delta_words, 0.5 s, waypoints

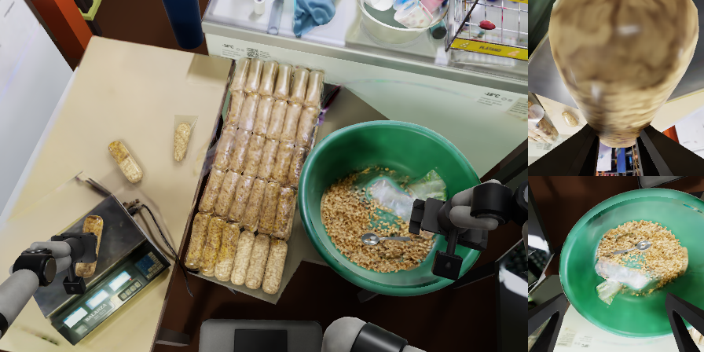R 341 820 229, 8 100 -3, -95 8 30, 89. L -465 1036 278, 1 87 49, -100 1 0, 30. Camera 1216, -1 92 40, 100 2 0

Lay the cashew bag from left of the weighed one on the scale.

R right 0 close 1 L left 23 down 15 away 1 tipleft 1 close 12
